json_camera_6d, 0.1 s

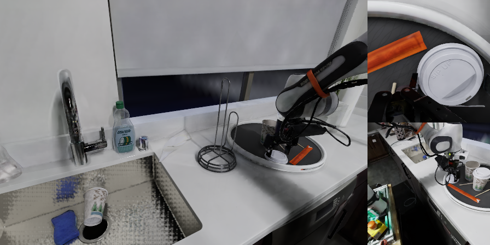R 403 142 768, -5 91 41, -97 6 -25, 84. Camera 462, 4 -91 -41
{"arm": {"position": [0.403, 0.142, 0.768], "rotation": [0.255, 0.408, -0.877, -0.966, 0.064, -0.251], "gripper": 0.084}}

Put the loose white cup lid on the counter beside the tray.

{"arm": {"position": [0.402, 0.149, 0.772], "rotation": [0.254, 0.408, -0.877, -0.966, 0.065, -0.249], "gripper": 0.084}}
